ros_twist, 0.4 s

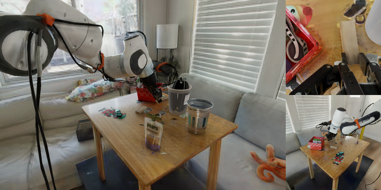R 745 65 55, 42 -9 -90, -32 -94 -6, 27. Camera 142 -454 402, 64 67 -38, 72 -70 -2

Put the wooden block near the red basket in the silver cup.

twist: {linear: {x: -0.105, y: -0.021, z: 0.082}, angular: {x: 0.69, y: 0.12, z: -1.05}}
gripper: {position: 0.000}
